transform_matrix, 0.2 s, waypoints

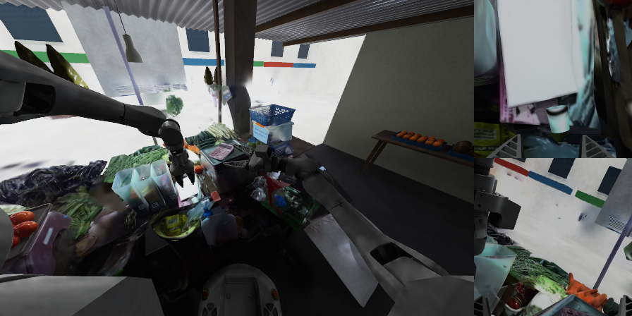R 462 55 371, 46 88 -9, 82 -39 41, 104. L 429 294 205, 17 6 -98, 39 -92 1, 45. Base. Camera -99 25 722, 83 0 -55, 0 -100 0
right matrix: -0.329 0.822 0.465 0.462 0.266 -0.391 0.881 0.055 0.906 0.414 -0.090 0.371; gripper: 0.104
left matrix: 0.903 0.393 0.171 0.429 0.388 -0.919 0.063 0.294 0.182 0.010 -0.983 0.205; gripper: 0.045
base: 0.000 0.000 0.000

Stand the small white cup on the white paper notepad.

right matrix: -0.331 0.822 0.464 0.462 0.266 -0.391 0.881 0.055 0.905 0.415 -0.090 0.371; gripper: 0.105
left matrix: 0.893 0.418 0.169 0.429 0.412 -0.908 0.071 0.294 0.183 0.006 -0.983 0.193
